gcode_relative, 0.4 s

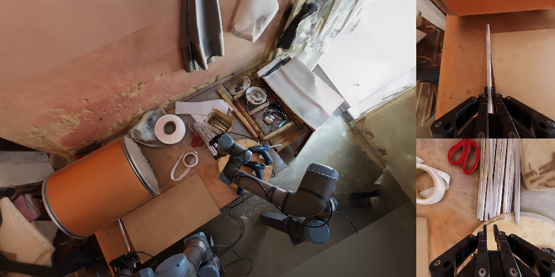R 590 -6 54, 1 0 -100, 34 -94 0, 20. L 222 712 43, 42 5 -90, 11 -99 0, 11. Camera 345 183 1400, 27 -10 -96, -34 -94 0

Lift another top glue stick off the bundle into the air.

T1 G91 G1 X0.6 Y-0.5 Z-3.2 A0.0 B0.0 C0.0 S19.4
T2 G91 G1 X0.3 Y2.3 Z-2.1 A-0.1 B0.0 C0.6 S0.0
